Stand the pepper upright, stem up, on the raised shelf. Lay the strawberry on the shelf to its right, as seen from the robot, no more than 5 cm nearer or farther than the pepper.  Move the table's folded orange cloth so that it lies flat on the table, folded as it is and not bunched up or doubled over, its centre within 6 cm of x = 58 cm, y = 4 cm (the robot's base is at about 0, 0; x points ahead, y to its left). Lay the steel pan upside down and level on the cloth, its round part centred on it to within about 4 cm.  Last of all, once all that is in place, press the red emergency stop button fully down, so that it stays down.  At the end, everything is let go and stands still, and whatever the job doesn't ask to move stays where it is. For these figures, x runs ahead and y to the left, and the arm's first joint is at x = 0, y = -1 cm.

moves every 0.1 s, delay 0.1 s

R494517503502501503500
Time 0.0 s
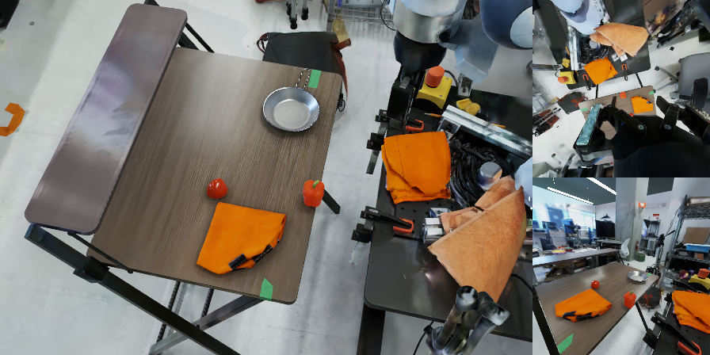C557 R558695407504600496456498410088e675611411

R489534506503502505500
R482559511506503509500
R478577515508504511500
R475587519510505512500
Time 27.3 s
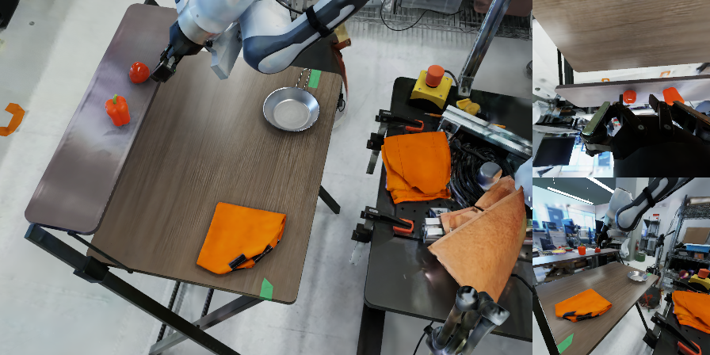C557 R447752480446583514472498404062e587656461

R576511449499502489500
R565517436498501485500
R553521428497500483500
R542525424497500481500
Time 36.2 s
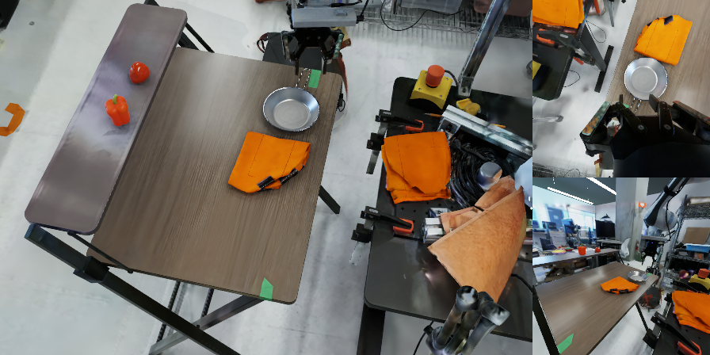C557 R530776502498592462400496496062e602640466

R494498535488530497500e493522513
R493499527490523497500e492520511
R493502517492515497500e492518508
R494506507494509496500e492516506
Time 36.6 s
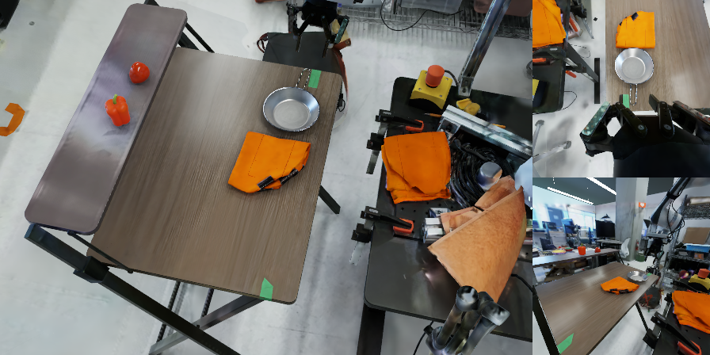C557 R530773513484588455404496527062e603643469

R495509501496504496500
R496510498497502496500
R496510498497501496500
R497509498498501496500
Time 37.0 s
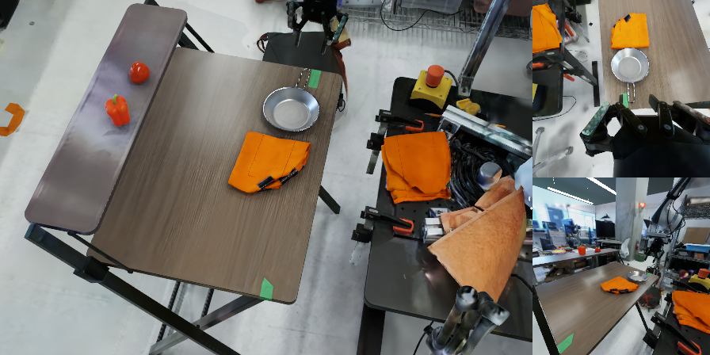C557 R529772515482587454405497531062e602644470

R497509500498500497500
R499507501
R500504502
R501501502
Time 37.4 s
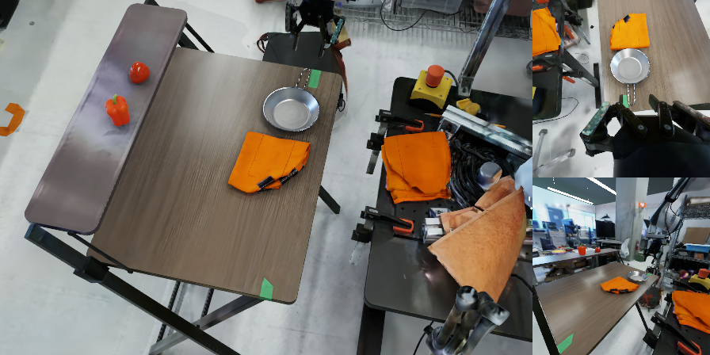C557 R528775514483586452405499532062e601647471

R502498502
R502497500
R502498500
R503498499
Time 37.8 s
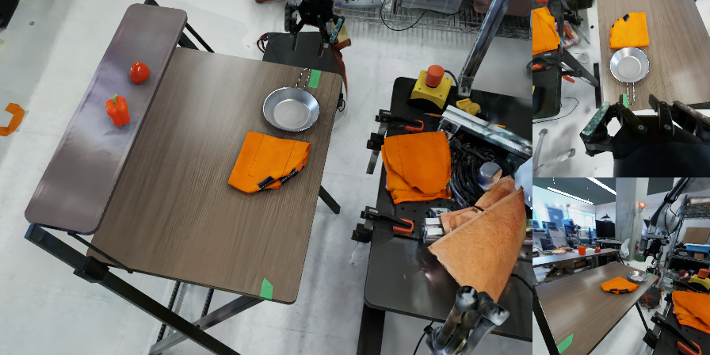C557 R528775515483586452405500532062e600648471

R502498498
R502498498
R502498498
R501498498
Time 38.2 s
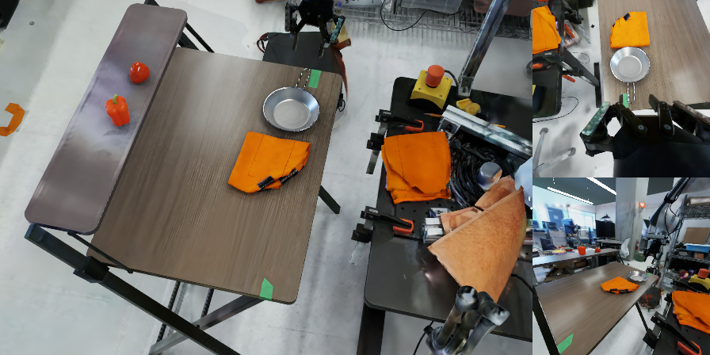C557 R528775515484586452405500532062e600648471

R501498498
R500512495
R499526491
R497541488501501500500
R494554487
R493553490
R492547493
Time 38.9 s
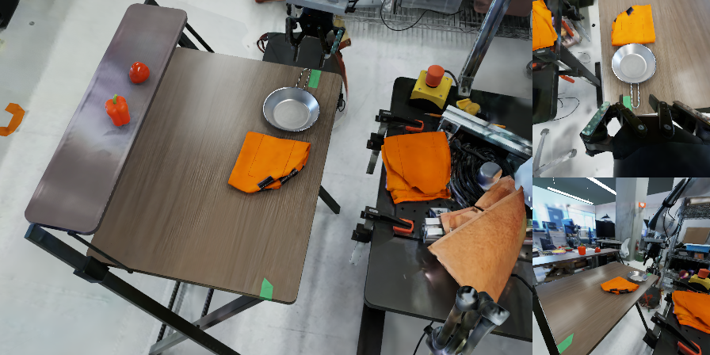C557 R529783511486587452405502531062e599650472

R492531498
R491518502501501503500
R490509505501501504500
R489505506501501504500
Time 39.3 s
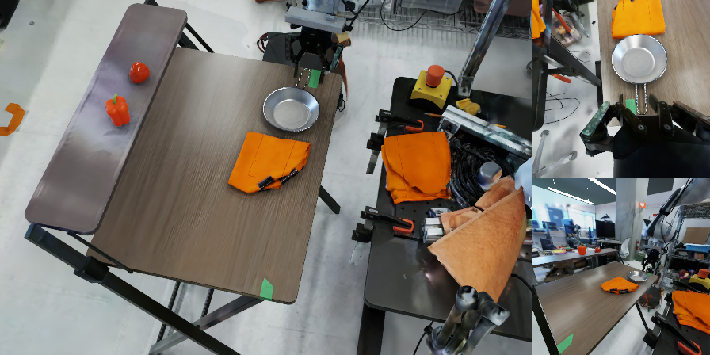C557 R529792508487587452405504532062e596655472

R490505506501501504500
R491506505500501504500
R492507504500500503500
R495507503
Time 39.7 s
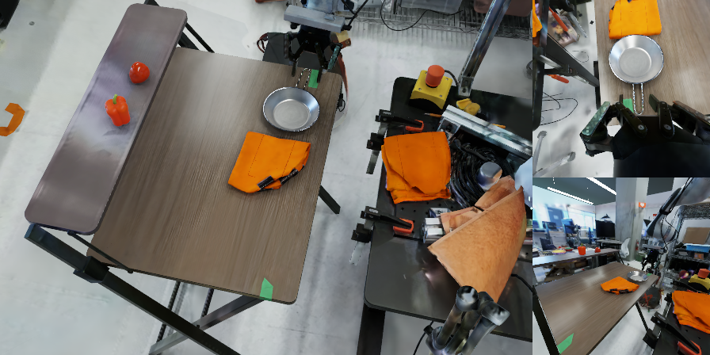C557 R528791509485587453405502532062e596655473

R497505502
R498502501
hold
R500498500
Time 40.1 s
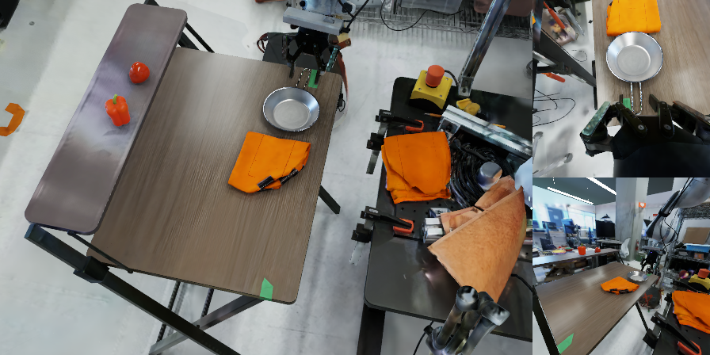C557 R527794510485587453405501532062e596657473

R501498500
R502498500
R502498499
R502498499
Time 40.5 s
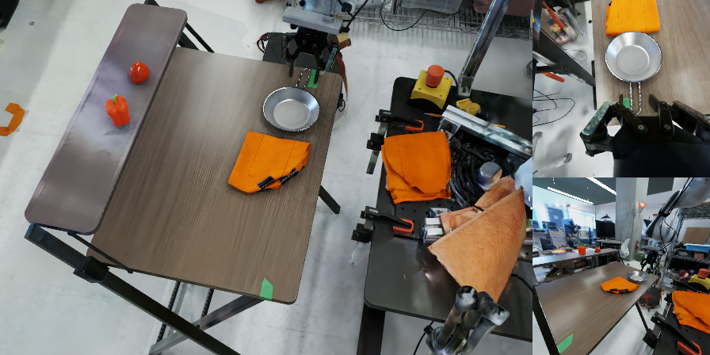C557 R526793510484587453405500532062e596657473

R501498498
R501498498
R501499498
R502499499
R502499499
R502499499
R502499499500500500460
R502499499500500500460
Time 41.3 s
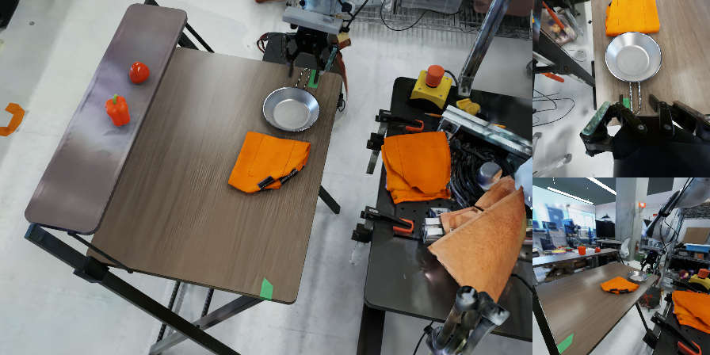C557 R526793510484587453405500532060e596657473

R502499499500500500460
R502499499500500500460
R502499499500500500460
R501498499500500500470
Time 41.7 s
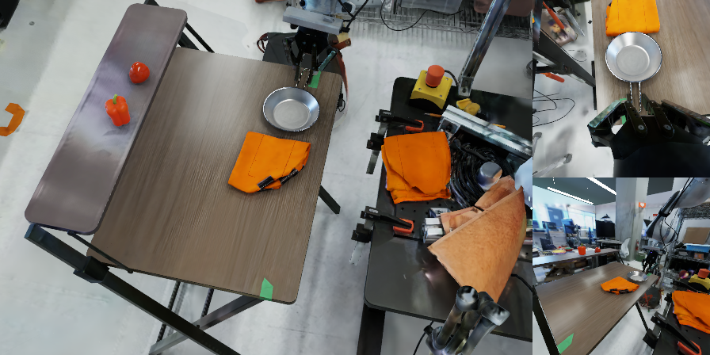C557 R526793510484587453405500532026e596657473

R501498499500500500477
R500498500500500500477
R500498500500500500477
hold
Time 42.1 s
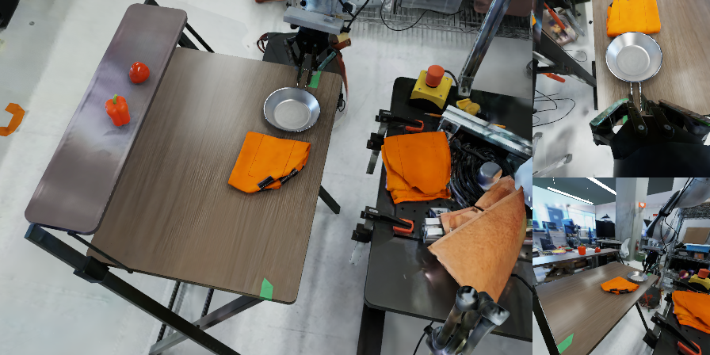C557 R527793510484587452405500532022e596657473

hold
hold
hold
R499484500503500499490
R499468500506500498490
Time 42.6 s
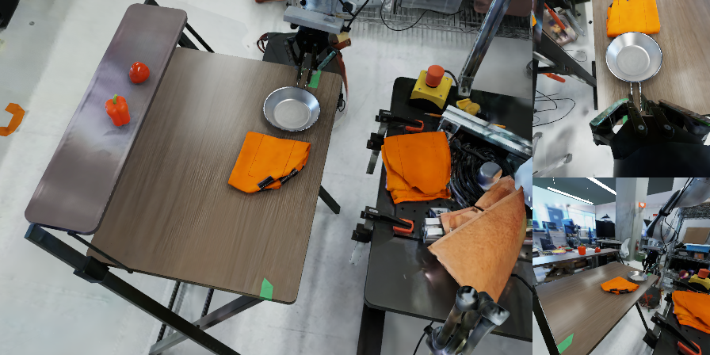C557 R527793510484587453405500532022e596656473

R497447496512500496490
R498432491518500493490
R497424483526500490490
R498421475531500488490
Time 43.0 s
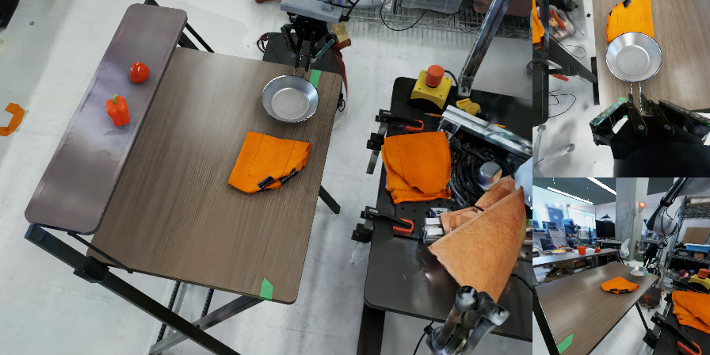C557 R525780510486591461405499531022e598646466

R497425468533500488490
R497430463533501489490
R497439462533501490490
R496445463533501491490
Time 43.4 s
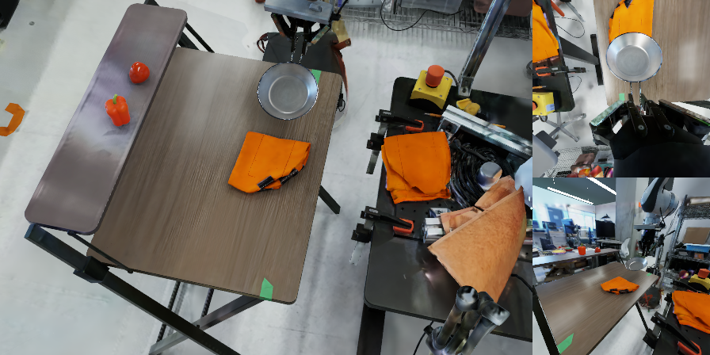C557 R522757502499600492404501529022e601628446

R493451463534501491490
R489453462536501492490
R485456457541500491490
R482458452545500489490
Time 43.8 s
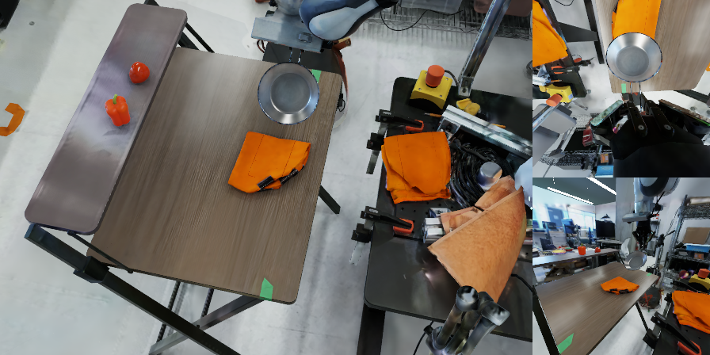C557 R520743489510596527404502528022e606620430

R478466448549500488490
R472473447553500488490
R467486454551499490490
R462498459549498491490
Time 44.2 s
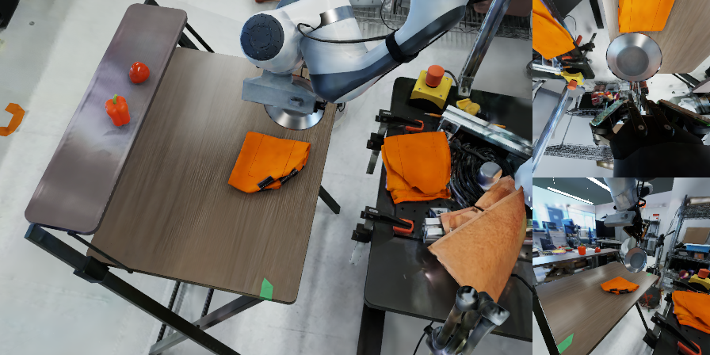C557 R519733471522572566404504528022e604621415

R461510466544498492490
R461515470540498493490
R462519472537498494490
R464521471534498495490
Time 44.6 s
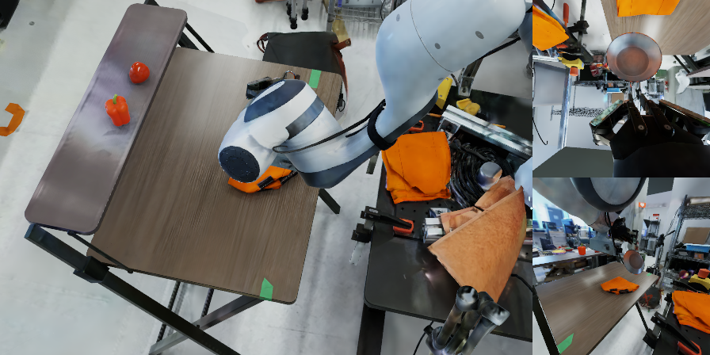C557 R515735459527537589404504527022e592636398

R465523470532498495490
R467525469530497496490
R468525469527497496490
R470526470525497497490
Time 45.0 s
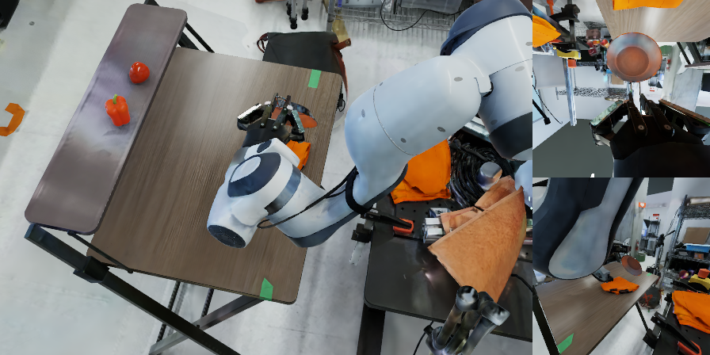C557 R511742452528509596404504528022e582657387

R474518478518497499490
R477511485512497500490
R480503490507497501490
R483496493505498502490
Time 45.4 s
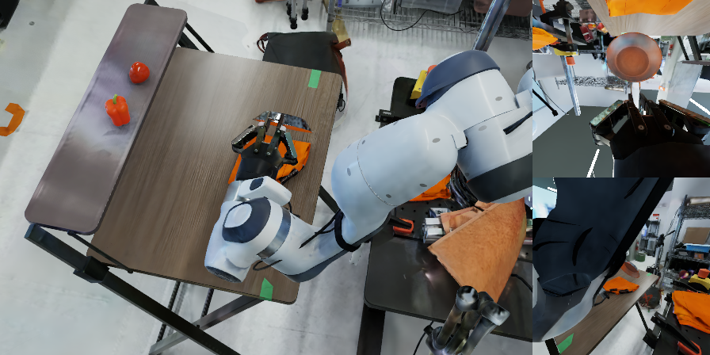C557 R508749447527494596404502527022e578674383

R483514489503498501490
R483536485503497501490
R486544485502497500490
R491545487
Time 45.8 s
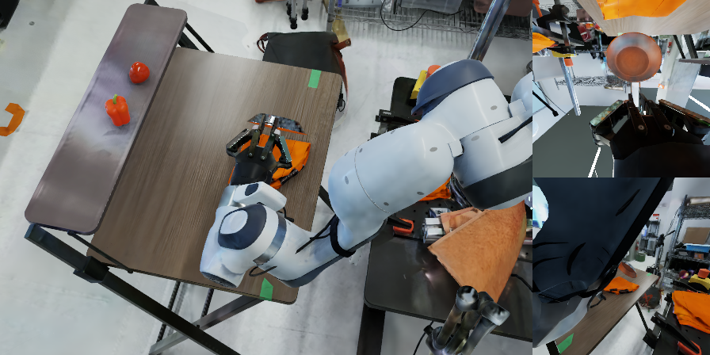C557 R505751446526492596403500526022e578679383

R492530485500500501490
R490515482497501503490
R485515468490501505490
R481521455484501506490
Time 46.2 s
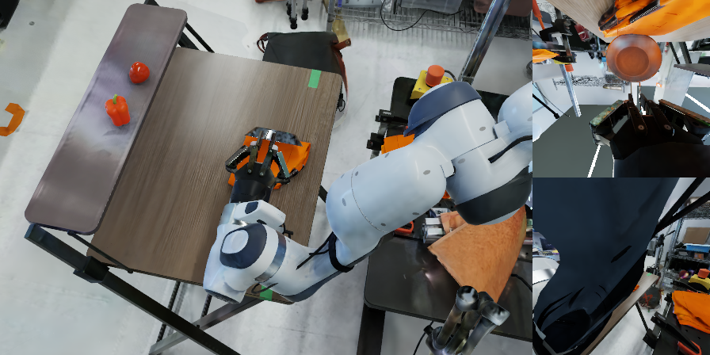C557 R504759443524491597403500524022e577688382

R483530453480500506490
R486537456479500505490
R490545465477500505490
R491551472474500505490
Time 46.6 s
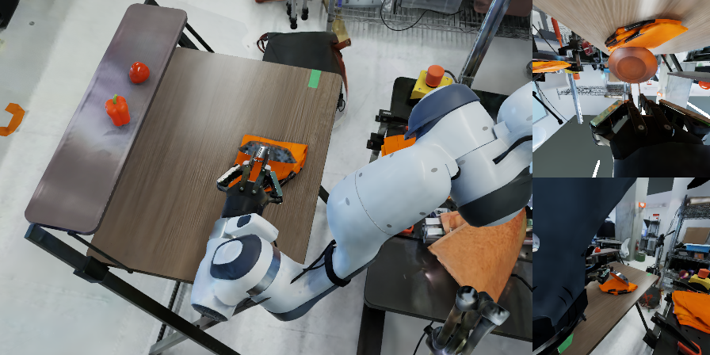C557 R501763431525506597403499525023e577689382

R494555479471501506490
R498556483470502506490
R501553487471502507490
R504548490474502507490
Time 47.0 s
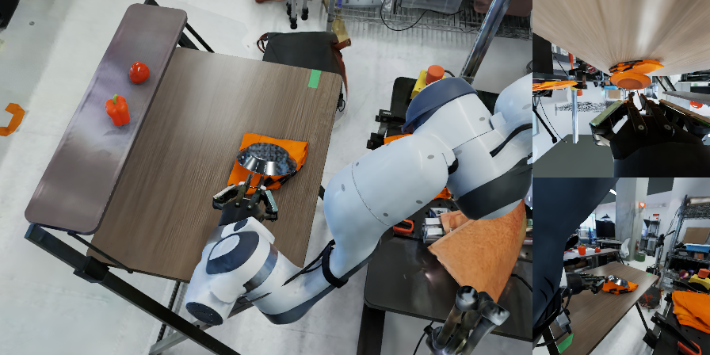C557 R498776426524529593403502524023e576686384

R505540491478502507490
R505534490481502507490
R505529489483501506490
R504526488484501506490
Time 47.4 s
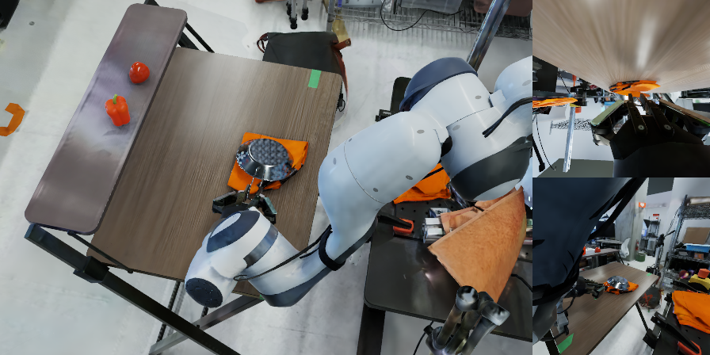C557 R497786426523547585403502525022e575681388

R504520488488501505490
R504514489491502504490
R504510489493502503490
R504510489494502503490
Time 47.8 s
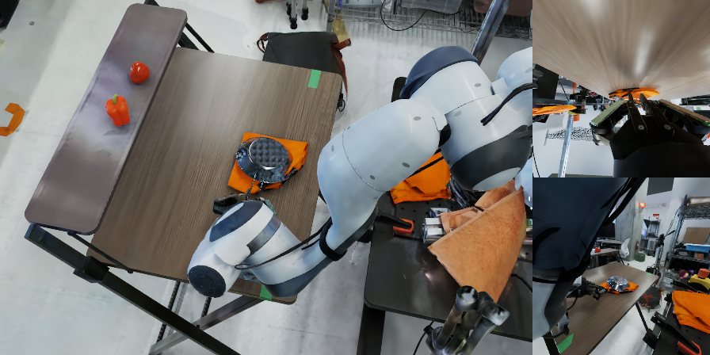C557 R497789426521554581403502524022e574677390

R504510489495501503490
R504510489495501503490
R504508491496501502490
R503504494497501502490
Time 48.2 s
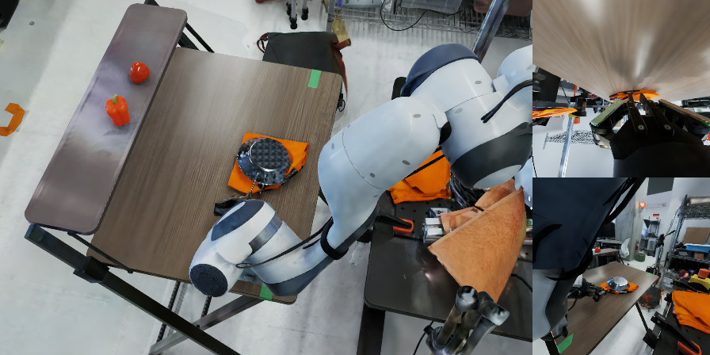C557 R498791424521557580403501524022e575676390

R501502497
hold
hold
hold
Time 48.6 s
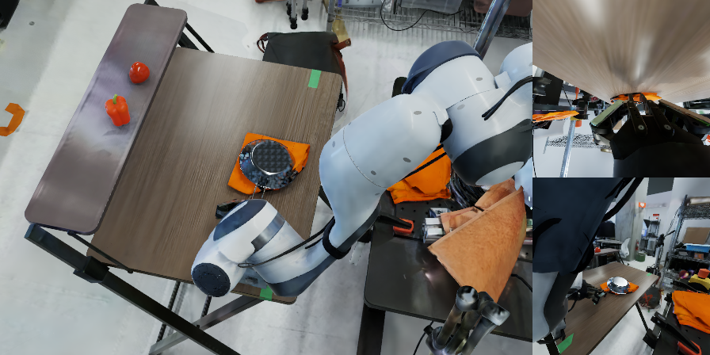C557 R498792422520559578403500525022e575675390

hold
hold
R500500501501500499520
R500500501501500499520
R500500501501500499520
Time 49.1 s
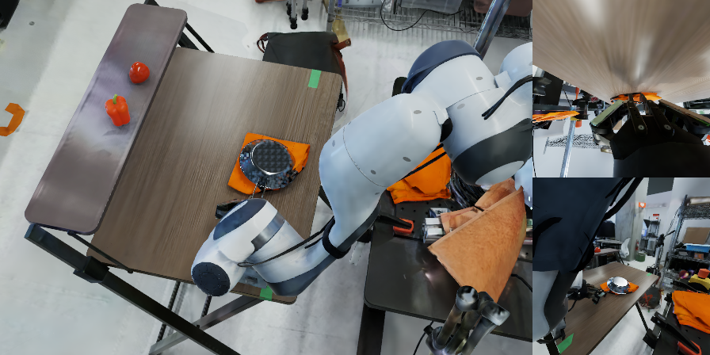C557 R499792422521559578403500526025e575675390

R499500502501500499513
hold
hold
hold
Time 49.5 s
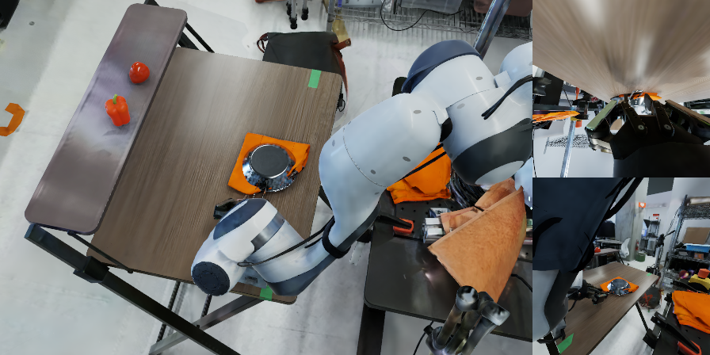C557 R499792423521559578403500526042e575675391

hold
hold
R498499500
R497499499
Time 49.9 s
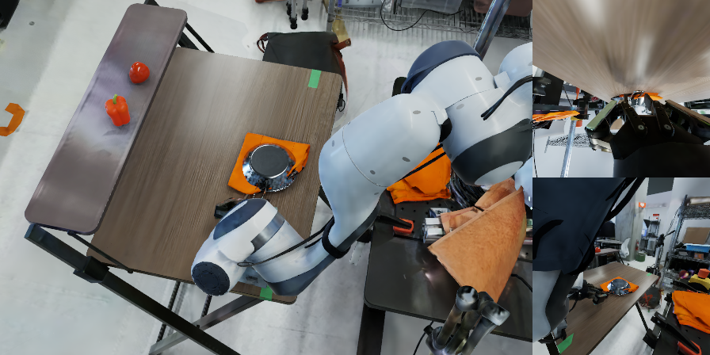C557 R499792423521559578403500526042e575675391

R498499499
R499482496
R500466492
R510453497497500500500
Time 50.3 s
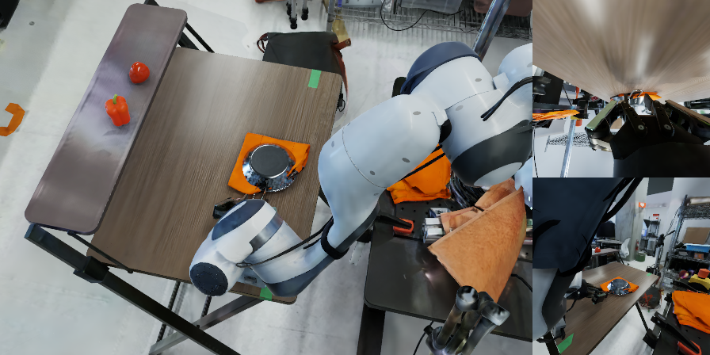C557 R498791423521558578403501526042e575674391

R522444502494501501500
R539448515491502501500
R553456525489502500500
R564465533486502500500
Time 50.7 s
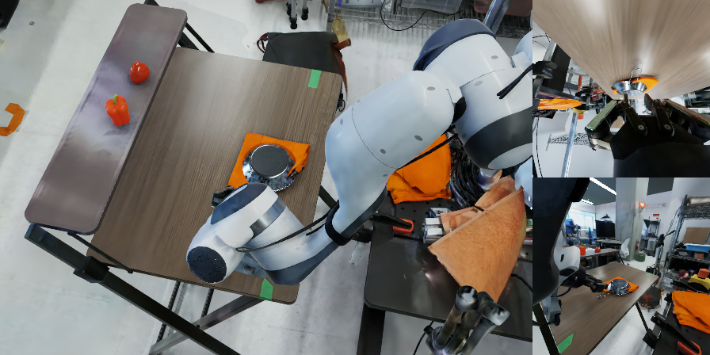C557 R500778423522561576404501527042e578663392

R571470538485503501500
R578470541483503501500
R582467541482503502500
R586464541481502502500
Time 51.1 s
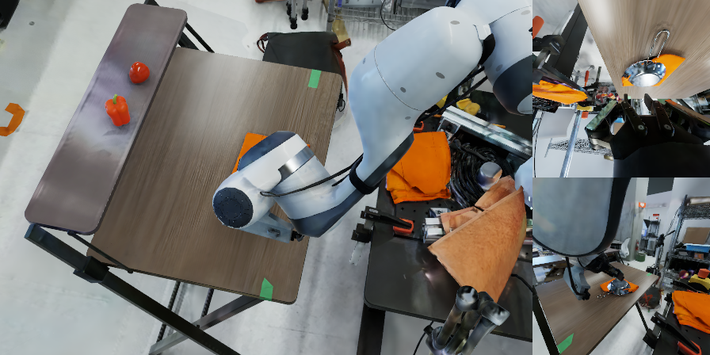C557 R514770435525569568405504531042e585643400

R589462541480502502500
R591462540480502503500
R591462540479502504500
R591463539479502504500
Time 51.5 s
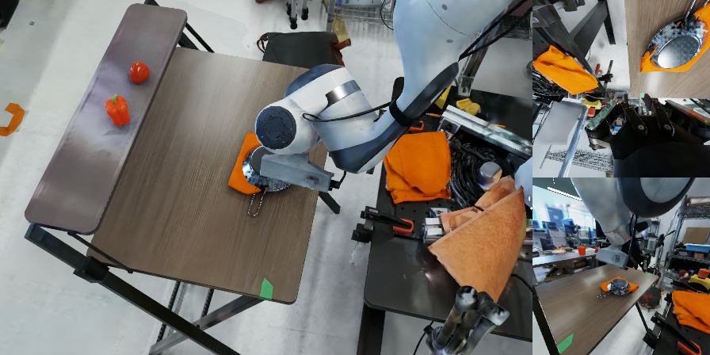C557 R534761450528578556406510534042e600624413

R591464537479502504500
R591470536480502505500
R590476534480503506500
R589487533481502506500
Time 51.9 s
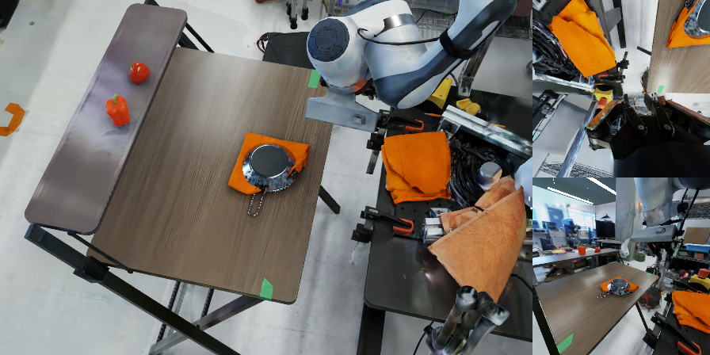C557 R557751467531586541408516536042e622612424

R588495533483502506500
R585504533485501506500
R582511532486500506500
R571514526488500506500
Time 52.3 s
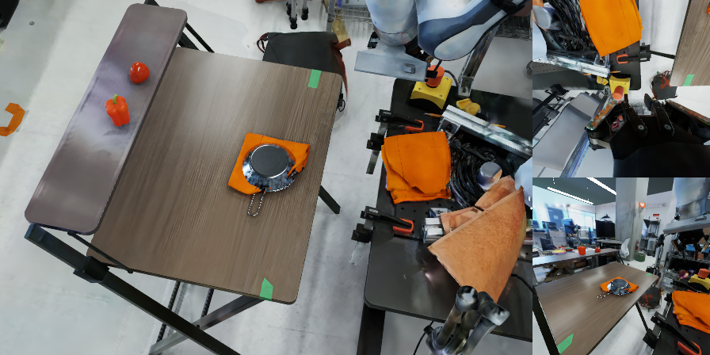C557 R582748483532591526410521538042e641608431

R561514521490500506500
R537511507493499506500
R518507496496498505500
R504505488498498505500
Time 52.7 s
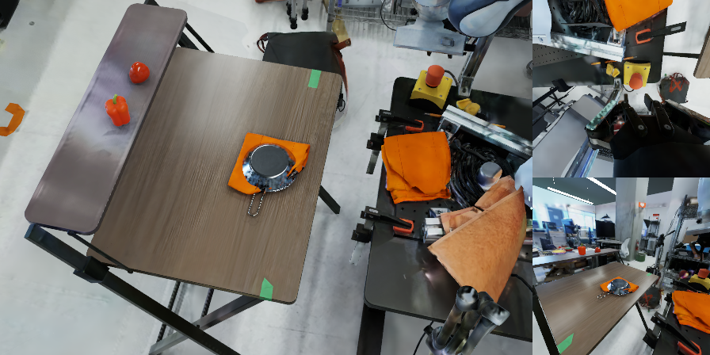C557 R600751493531594517410523538042e650607433

R499504485499498504500
R499505485499498504500
R499504486499498504500
R499503487499498503500
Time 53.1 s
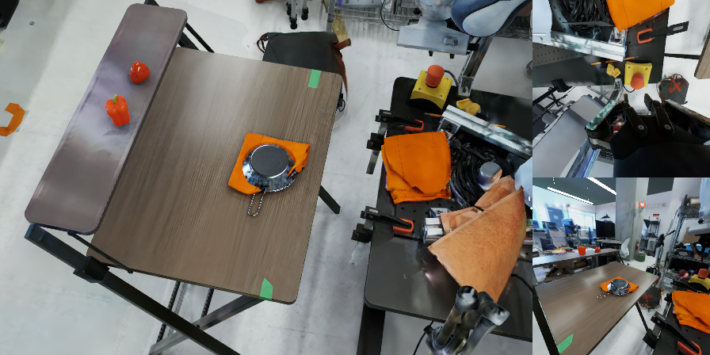C557 R600751493529594516410522537042e651607433

R500501491
R499500495
hold
hold
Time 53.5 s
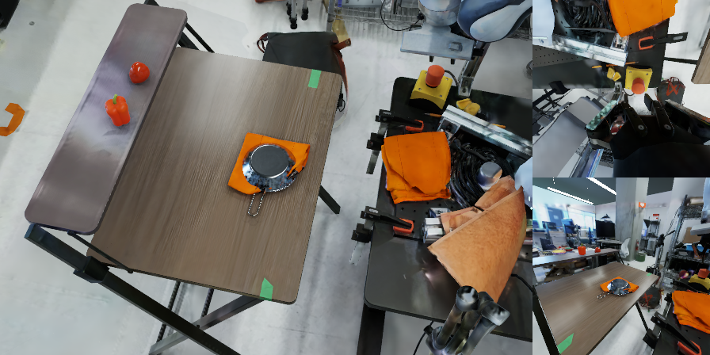C557 R600752489527595516408520534042e654608432

R500501502
R500501502
R500501502
R500501502
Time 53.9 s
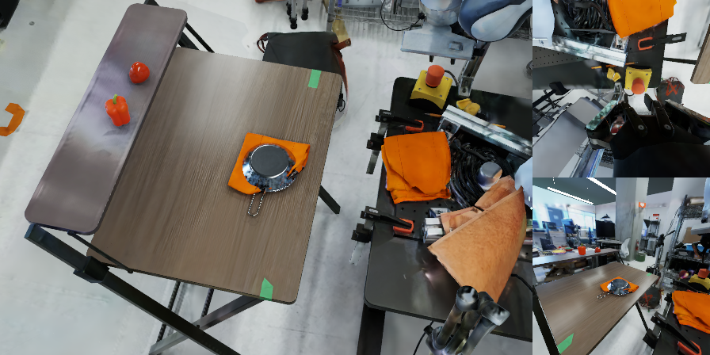C557 R600752489526595516408520535042e655608432

R500501502
R500501502
R500501502
R500501502
R500500502
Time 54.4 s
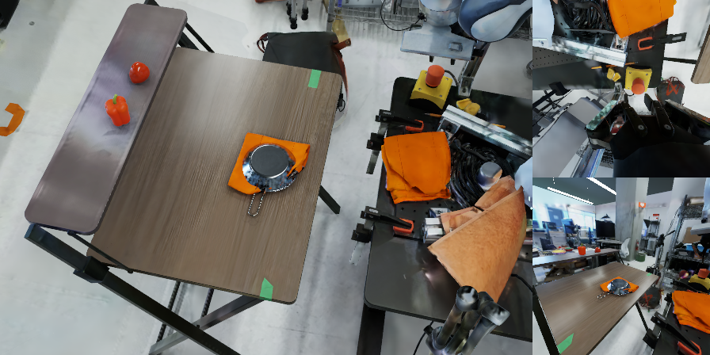C557 R600752489527595516409520535042e655608432

R500500502
R499500502
hold
hold
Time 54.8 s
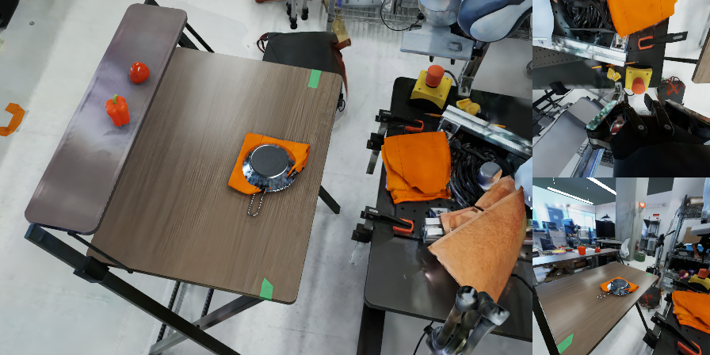C557 R600752490527595516409520535042e654608432

hold
hold
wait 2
R499506501500500500460
R498513502500500500460
